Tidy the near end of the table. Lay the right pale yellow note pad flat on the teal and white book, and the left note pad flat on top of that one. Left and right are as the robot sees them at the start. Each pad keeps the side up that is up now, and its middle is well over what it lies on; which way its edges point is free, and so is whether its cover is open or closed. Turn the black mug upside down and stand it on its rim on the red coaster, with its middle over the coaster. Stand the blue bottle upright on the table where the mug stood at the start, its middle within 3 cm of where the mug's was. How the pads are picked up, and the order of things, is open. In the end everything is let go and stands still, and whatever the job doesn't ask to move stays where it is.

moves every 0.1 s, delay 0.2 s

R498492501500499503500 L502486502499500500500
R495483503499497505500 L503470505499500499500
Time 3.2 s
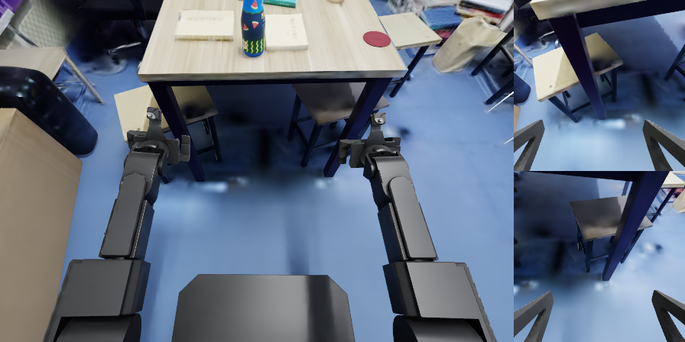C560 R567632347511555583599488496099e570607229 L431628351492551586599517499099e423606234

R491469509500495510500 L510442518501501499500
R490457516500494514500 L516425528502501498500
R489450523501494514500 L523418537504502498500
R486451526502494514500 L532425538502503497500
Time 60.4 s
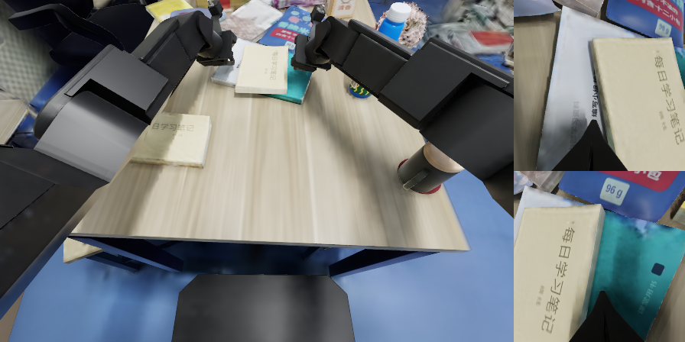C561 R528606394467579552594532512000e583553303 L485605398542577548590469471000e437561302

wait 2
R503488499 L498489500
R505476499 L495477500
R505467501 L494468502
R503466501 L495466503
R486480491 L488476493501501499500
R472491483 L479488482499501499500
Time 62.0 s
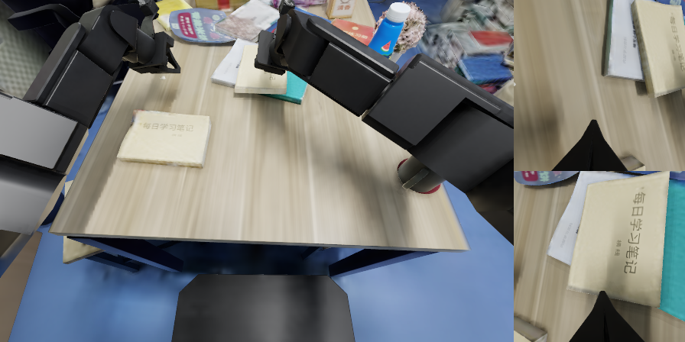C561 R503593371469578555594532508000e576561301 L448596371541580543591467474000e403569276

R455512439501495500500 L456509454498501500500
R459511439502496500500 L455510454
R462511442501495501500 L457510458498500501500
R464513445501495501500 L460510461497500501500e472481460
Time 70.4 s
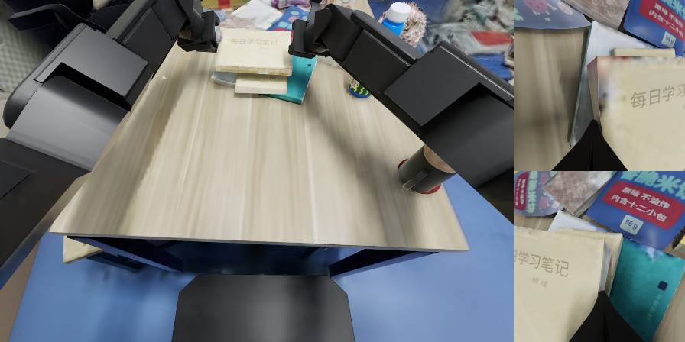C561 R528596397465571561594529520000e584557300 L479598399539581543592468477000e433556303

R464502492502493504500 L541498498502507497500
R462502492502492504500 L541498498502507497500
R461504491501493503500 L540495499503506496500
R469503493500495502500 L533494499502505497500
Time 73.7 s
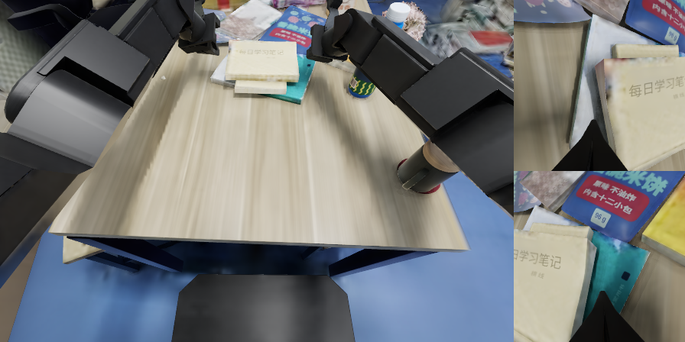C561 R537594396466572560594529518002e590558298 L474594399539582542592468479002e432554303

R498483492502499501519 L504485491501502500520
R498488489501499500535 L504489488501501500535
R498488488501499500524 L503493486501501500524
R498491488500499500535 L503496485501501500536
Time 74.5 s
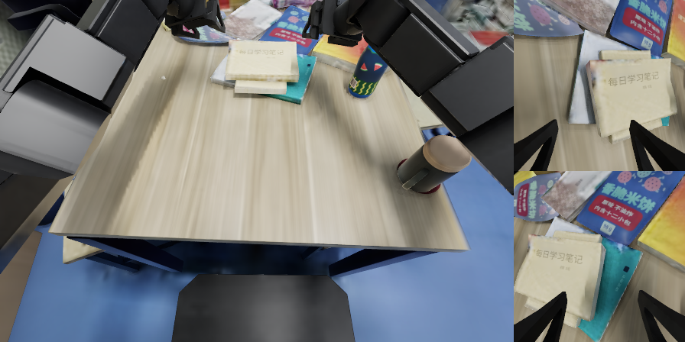C561 R537581389465571561594529519080e596556296 L474581392539581543592467477081e425556300

R500496495501500500510 L503501491500501500510
R500499497501500500505 L502504494499501500505
R501502498 L501505496
R502503500 L500506497
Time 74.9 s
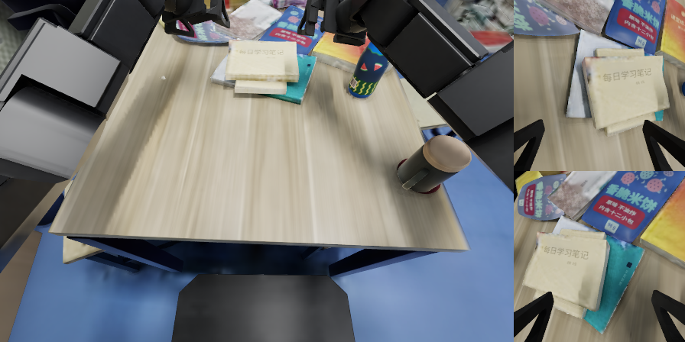C561 R536579386464571561593530520099e598556295 L474578390540581544592467477099e424557299

R502502500 L500506497
R502502500 L500506497
R502502500 L500506497
R501502500 L500505498
L500503499
hold
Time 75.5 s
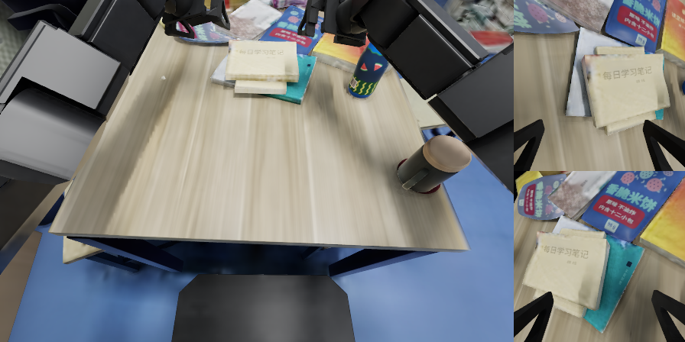C561 R537579386465571561594529520099e598556294 L474580389540581543592467477099e423558299

hold
hold
hold
hold
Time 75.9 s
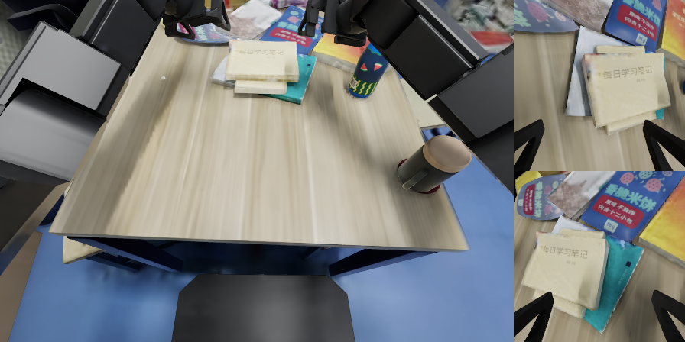C561 R537579386465571562594529520099e598557294 L474579389540581543592467477099e423558299

hold
hold
hold
hold
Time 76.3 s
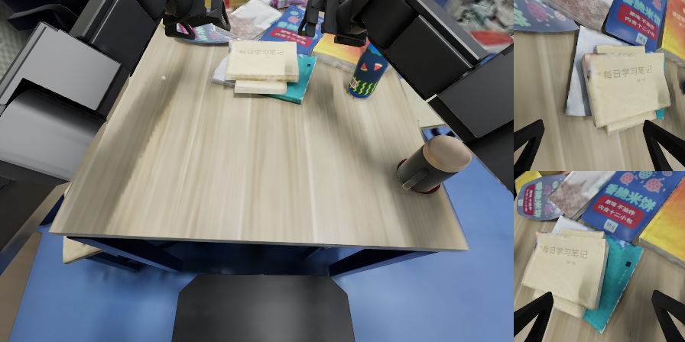C561 R537579386465571562594529520099e598557294 L474580389540581543592467477099e423558299

hold
hold
hold
hold
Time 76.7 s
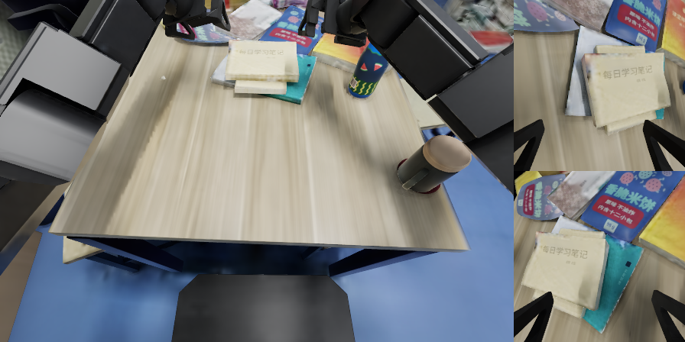C561 R537579386465571562594529520099e598557294 L474580389540581543592467477099e423558299

done
